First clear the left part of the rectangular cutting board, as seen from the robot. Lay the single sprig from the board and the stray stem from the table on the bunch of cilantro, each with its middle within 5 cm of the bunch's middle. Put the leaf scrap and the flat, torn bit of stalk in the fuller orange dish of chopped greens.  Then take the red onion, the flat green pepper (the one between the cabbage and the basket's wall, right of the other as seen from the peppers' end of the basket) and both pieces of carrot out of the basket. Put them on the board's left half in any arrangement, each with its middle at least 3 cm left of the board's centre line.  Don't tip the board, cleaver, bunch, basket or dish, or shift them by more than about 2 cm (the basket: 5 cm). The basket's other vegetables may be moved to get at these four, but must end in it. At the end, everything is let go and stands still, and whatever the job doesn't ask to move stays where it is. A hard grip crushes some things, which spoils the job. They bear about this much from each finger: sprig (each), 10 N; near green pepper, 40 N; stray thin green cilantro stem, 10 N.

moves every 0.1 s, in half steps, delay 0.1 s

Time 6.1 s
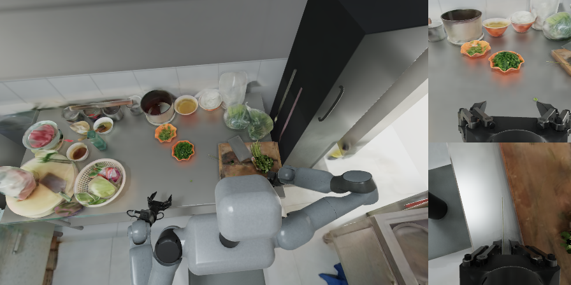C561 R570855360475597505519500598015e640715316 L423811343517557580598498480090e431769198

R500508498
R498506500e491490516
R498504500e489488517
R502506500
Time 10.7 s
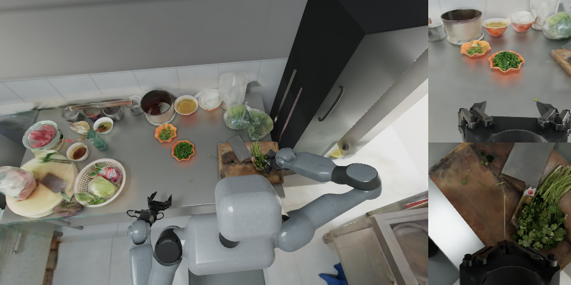C561 R570831382483597515566500575002e635702319 L423811343517557580598498480090e431769198

R498504572502538500500e455476558
R498506576502538500500e445470563
R504512572502534496500
R504518572502534498500
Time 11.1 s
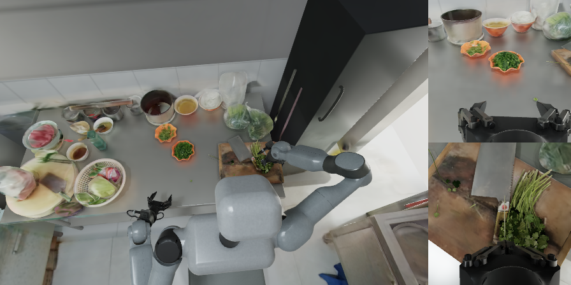C561 R569831394486597519583501556002e628699328 L423811343517557580598498480090e431769198

R498512542502520500500e456482542
R498518536502514500500e452482542
R502524536500516498500
R504526540502518498500
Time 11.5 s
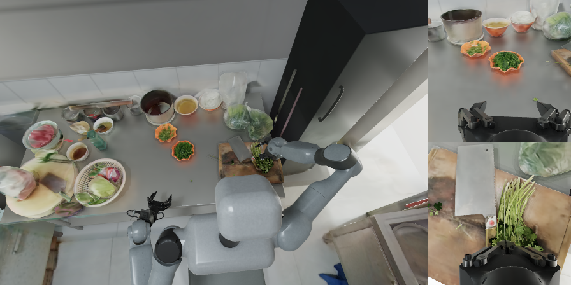C561 R569835405489597523592501539002e619697337 L423811343517557580598498480090e431769198

R499518522502510500500
R497518512e473496521
R497520512e469494524
R503520510
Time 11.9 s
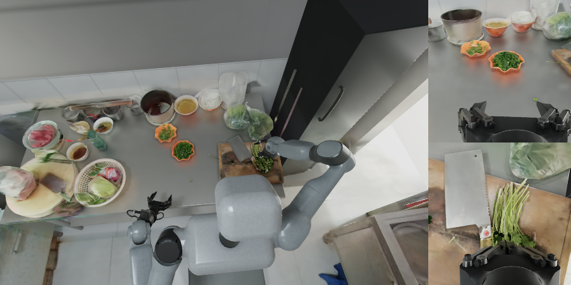C561 R569839410490596525594501533002e615698342 L423811343517557580598498480090e431769198

R502518508
R502516504
R500514504e479498515
R498512506e477496515
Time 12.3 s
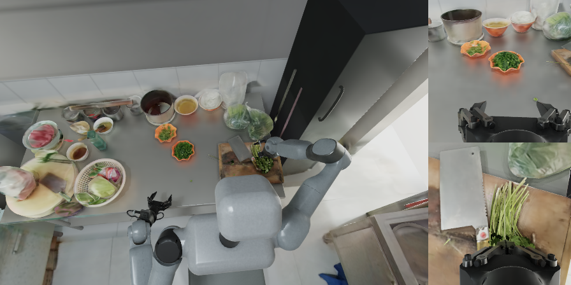C561 R569842411491597525594500533002e612699344 L423811343517557580598498480090e431769198

R502510506
R500510508
R500510504
R498506502
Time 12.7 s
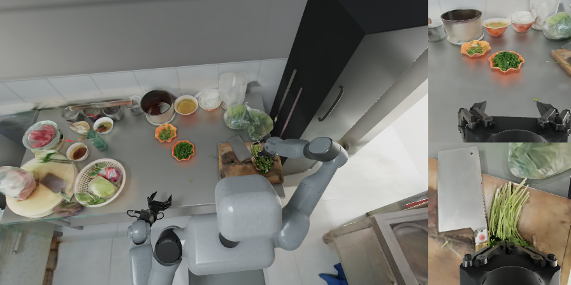C561 R569844412491596525594500534002e609699347 L423811343517557580598498480090e431769198

hold
hold
hold
R498500502500500500513
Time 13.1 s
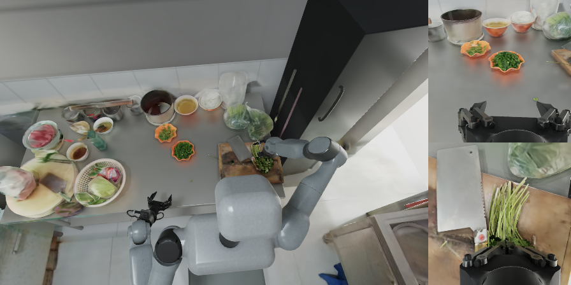C561 R569844412491597525594500534002e609699347 L423811343517557580598498480090e431769198

R498500502500500500513
R500500500500500500509
hold
hold
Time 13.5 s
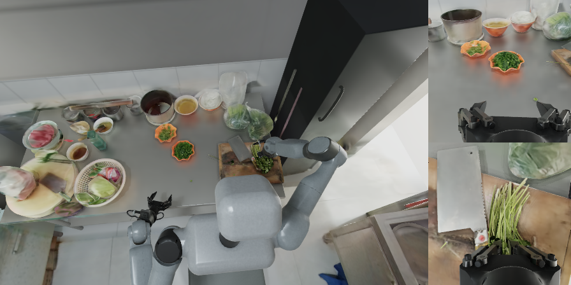C561 R569844413491597525594500534014e609699347 L423811343517557580598498480090e431769198

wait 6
R482468499498496500500
R466438496498490500500
R446438503502484500500
R434456500502482500500
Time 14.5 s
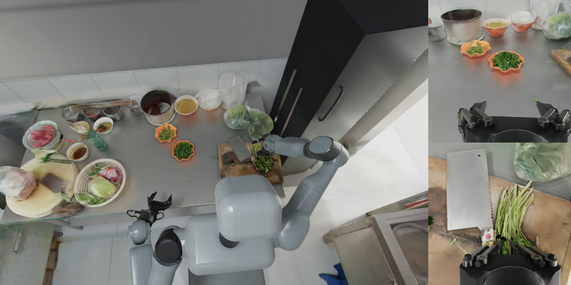C561 R565838412491597523593500537014e608695346 L423811343517557580598498480090e431769198

R430476494500480498500e451470517
R428484496500480498500e443474521
R430494496500478498500
R430500494500478500500
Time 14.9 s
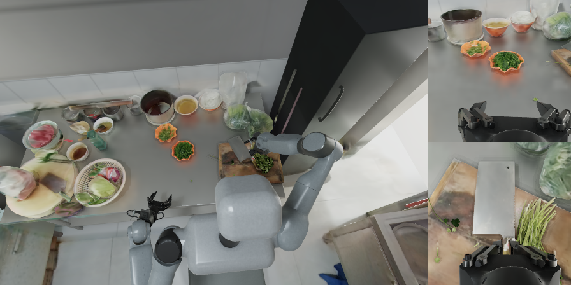C561 R552833411488597522587500549014e600690349 L423811343517557580598498480090e431769198

R428504492498478500500
R430506492498478498500e439492523
R428506496500478498500e435492523
R430506496502478498500
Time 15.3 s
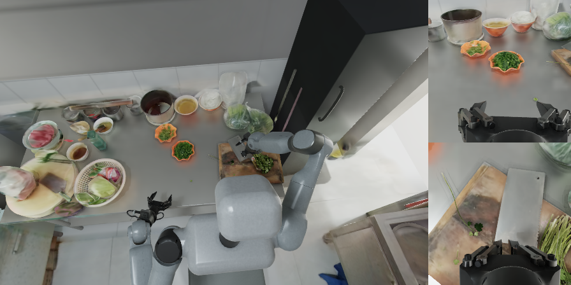C561 R538834409485597519579500561014e592690352 L423811343517557580598498480090e431769198

R432510494502478500500
R428510494500478500500
R430514494500478500500e445510519
R430518494500480500500
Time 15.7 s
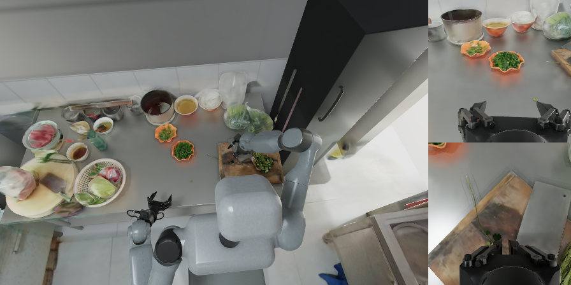C561 R525835408482597517569500572014e583691356 L423811343517557580598498480090e431769198

R458514496500488500500
R464516496500490500500
R462520498502488500500
R458520496502488500500
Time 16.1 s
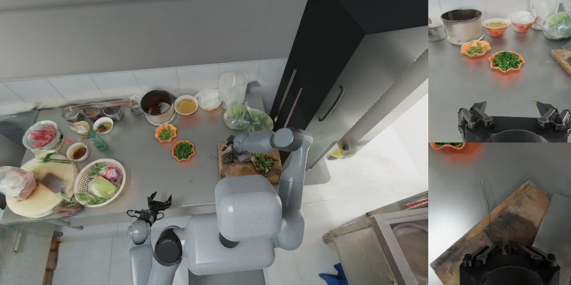C561 R517838408480597516562500578014e576693358 L423811343517557580598498480090e431769198

R474514497500494500500
R482514499500496500500e500520508
R484516501e502522508
R484518499500498502500
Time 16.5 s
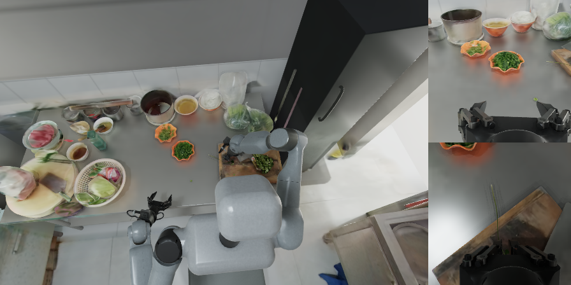C561 R512841407480597515558500581014e573696360 L423811343517557580598498480090e431769198

R490514499
R490510499500496500500
R488508499
R488508501
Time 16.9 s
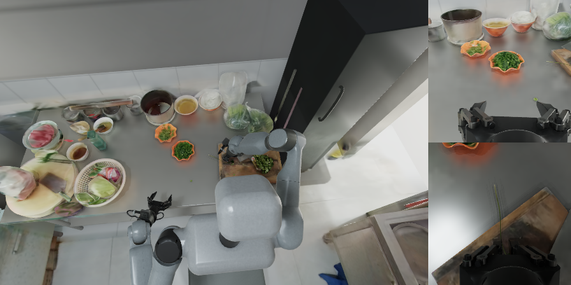C561 R510844407479597515557500582014e572699361 L423811343517557580598498480090e431769198

R490510499
R492510500e504516504
R494506502e508514502
R496502502
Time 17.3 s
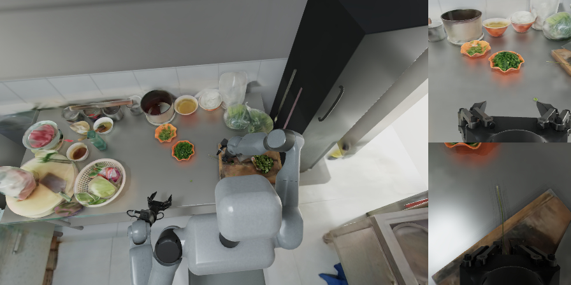C561 R508846406479597514557500582014e571700362 L423811343517557580598498480090e431769198

R500500504
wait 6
R500504500
R498508500502498500500
R496512502
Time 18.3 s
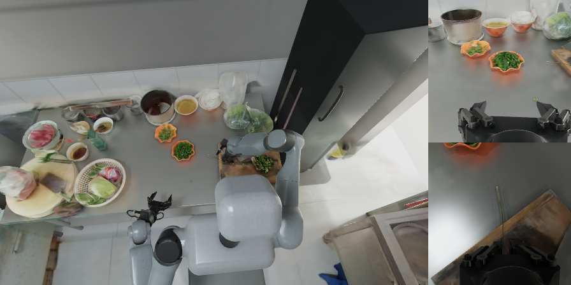C561 R508846407479597515557500582014e572702362 L423811343517557580598498480090e431769198

R496510500
R496510500
R496510502
R496510502
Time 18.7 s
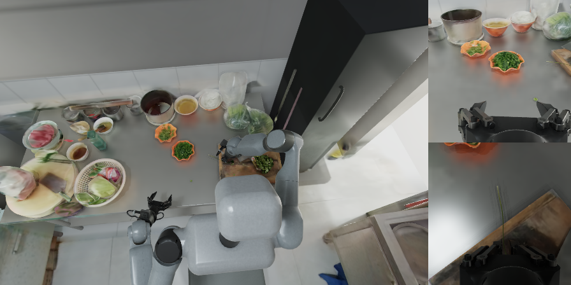C561 R508848407479597515556499583014e571703363 L423811343517557580598498480090e431769198

R496508500
R496508500e506514502
R498508500e508514502
R498508498
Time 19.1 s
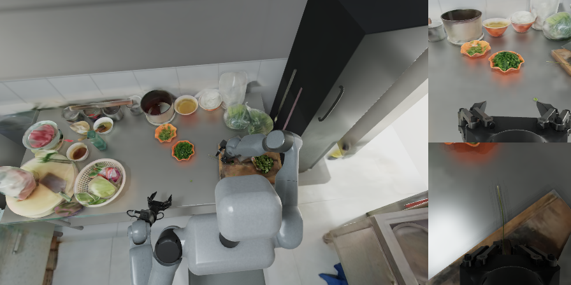C561 R507850407479597515556499583014e571705363 L423811343517557580598498480090e431769198

R500506500
R500504500
R500504500
R498506500
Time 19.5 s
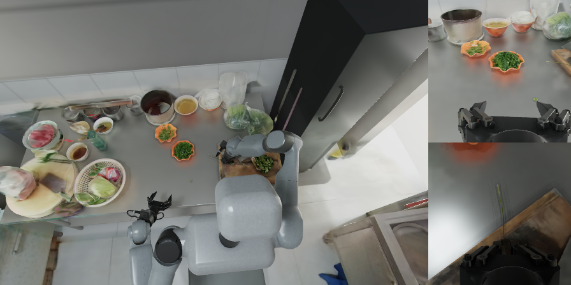C561 R507851407479597515556499583014e572706363 L423811343517557580598498480090e431769198

R498506502
R498506502
R498506500
R500500500
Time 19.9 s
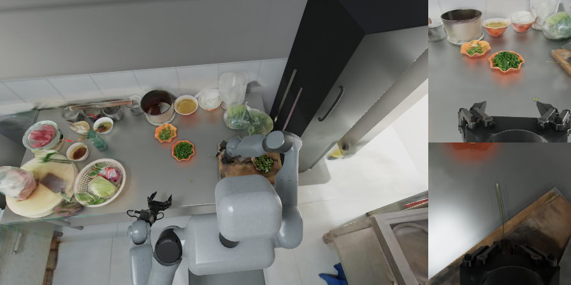C561 R507852407479597515556499583014e572707363 L423811343517557580598498480090e431769198

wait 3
R500502500
hold
R500502500500500500491
R500502500500500500491
R500502498500500500495
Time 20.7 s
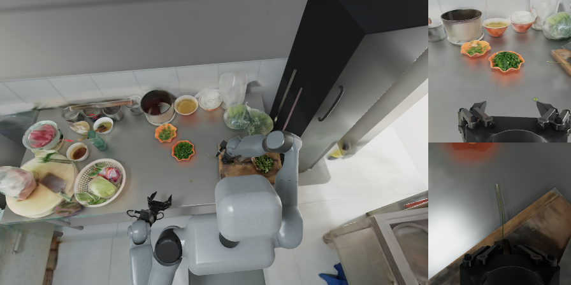C561 R507852407479597515556499583007e572707363 L423811343517557580598498480090e431769198

hold
hold
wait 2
R500488500
R500476500
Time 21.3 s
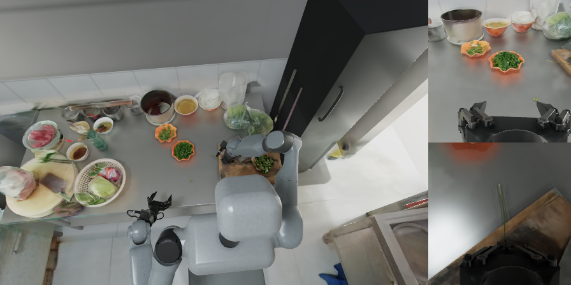C561 R507852407479596515556499583003e572707363 L423811343517557580598498480090e431769198

R500452502
R500432504
R496448506
R496476506
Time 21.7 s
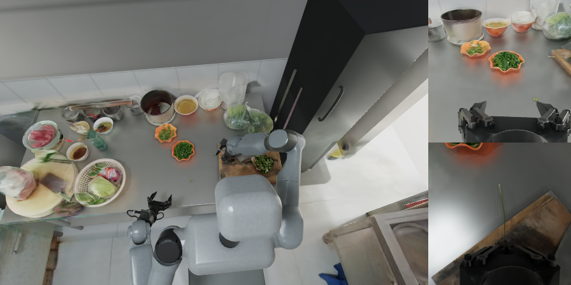C561 R508844407479597515556499583003e573702362 L423811343517557580598498480090e431769198

R498496500
R500496498
hold
hold
hold
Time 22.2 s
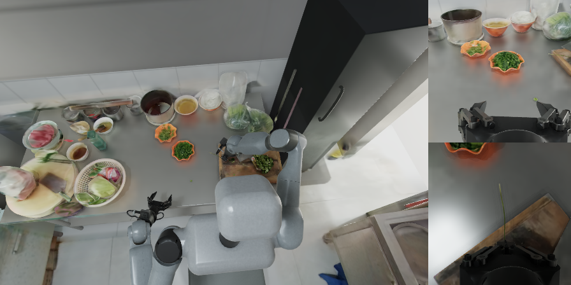C561 R507842407479597515556499583003e574700361 L423811343517557580598498480090e431769198

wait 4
R522478501498510500500
R546456500498522498500
R562452509500526498500
R564462507500524498500
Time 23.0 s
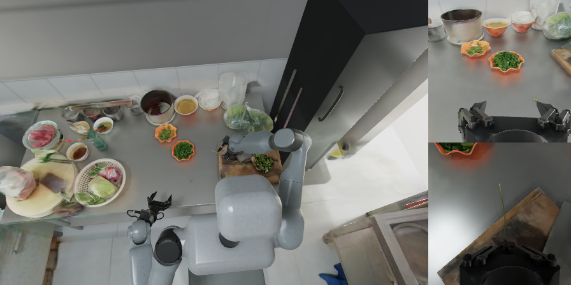C561 R512837407481597516564500577003e578696359 L423811343517557580598498480090e431769198

R572478506500524498500e527464479
R574484504500526498500e521464479
R576490506500526498500
R574492506500528498500
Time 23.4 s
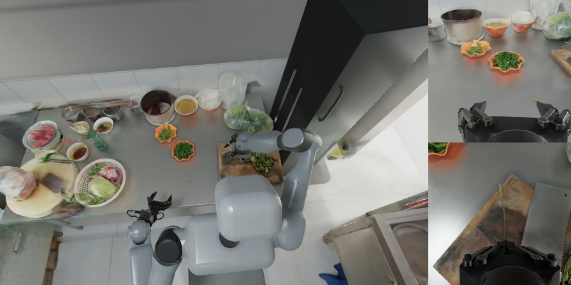C561 R525832407484597518576500565003e584690355 L423811343517557580598498480090e431769198

R576498504500528498500
R574500504502528500500
R574500504502528500500e525486483
R574502502500528498500e523486483
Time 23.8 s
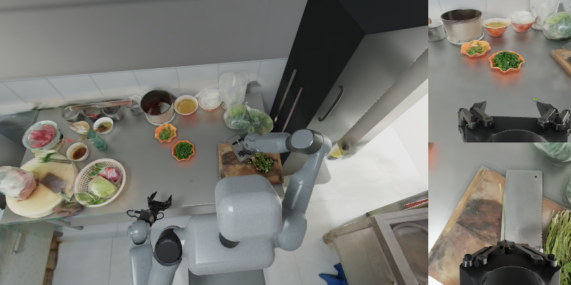C561 R538832408488597521587500549003e592688352 L423811343517557580598498480090e431769198

R576502504502526498500
R574506504502526500500
R576514502500526500500
R572518504502524498500
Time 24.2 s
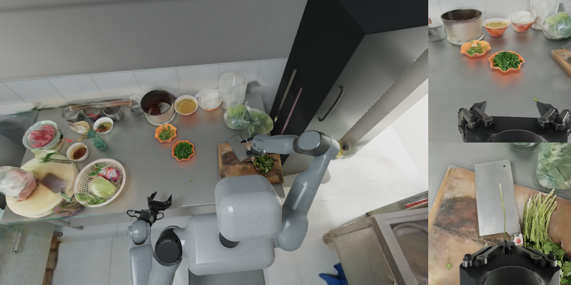C561 R552832408492597523595500532003e597687349 L423811343517557580598498480090e431769198

R548514503502516498500
R538520498500512500500e530524494
R536528498500512500500e532530496
R538530500500512500500
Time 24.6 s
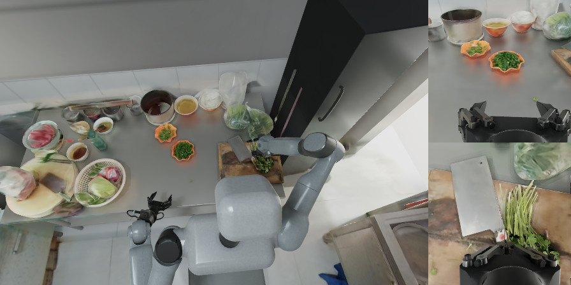C561 R560834409494597525597500522003e602689347 L423811343517557580598498480090e431769198

R522518501502506500500
R516518503
R516522499
R516524497e514526501
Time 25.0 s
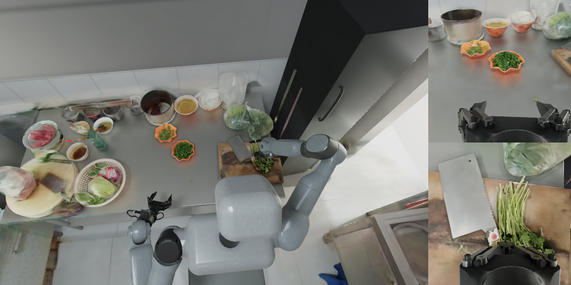C561 R564838409495597526598500518003e605693347 L423811343517557580598498480090e431769198

R514520501e516524501
R510516501
R510514501
R508512500
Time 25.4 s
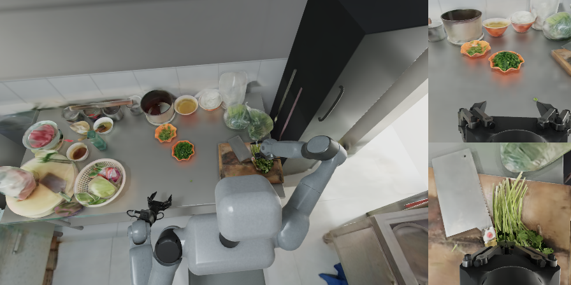C561 R566842409495597525598500517003e607696347 L423811343517557580598498480090e431769198

R508512500
R508512502
R508510502
R506506500
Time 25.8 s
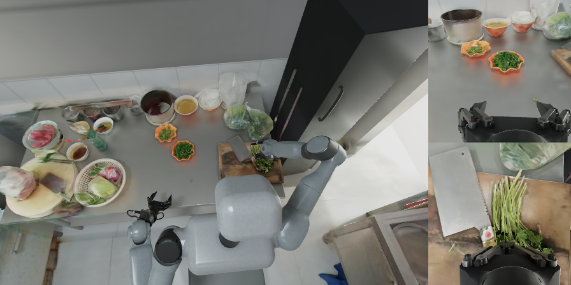C561 R567844409495597525598500518003e608697347 L423811343517557580598498480090e431769198

R504504500
R504504500
R504504500e506508498
R504504500e506508498
hold
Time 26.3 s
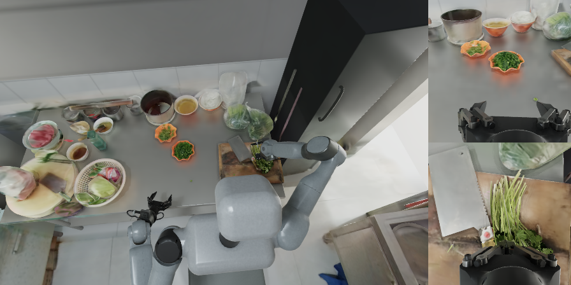C561 R567844409495597526598500517003e608698347 L423811343517557580598498480090e431769198

hold
hold
R502500500498500498512
R500500500498500500512
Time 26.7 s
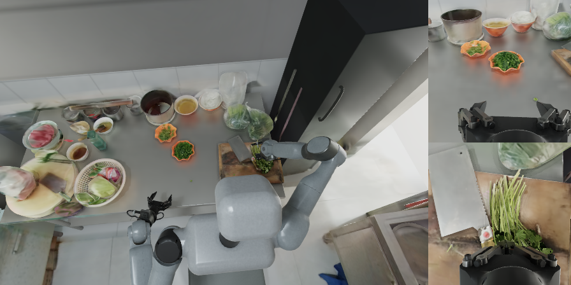C561 R568845409496597525598500517004e608699347 L423811343517557580598498480090e431769198

R498498502500500500509
hold
hold
hold
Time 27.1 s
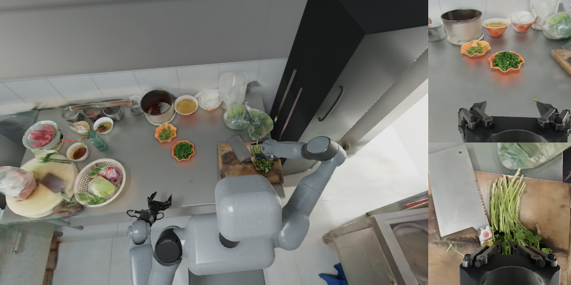C561 R568845409496597525598500517014e608698347 L423811343517557580598498480090e431769198

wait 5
R488468493
R475436487
R453426483
R441436481
R441456479498498494500e486486503
